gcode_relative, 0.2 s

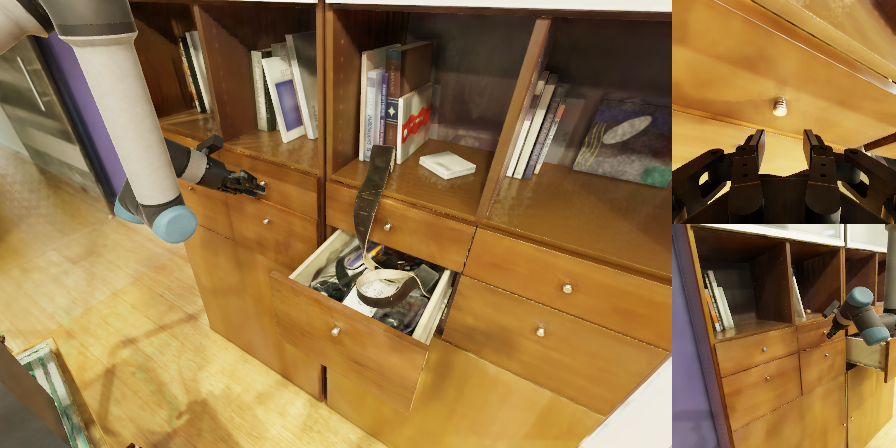R 628 84 276, 77 -21 -60, 15 -85 50, 35. Camera 205 -594 708, 61 55 -57, 68 -73 1

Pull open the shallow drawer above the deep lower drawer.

G91 G1 X-4.3 Y11.8 Z13.8 A-6.5 B-3.4 C1.8 S35.4
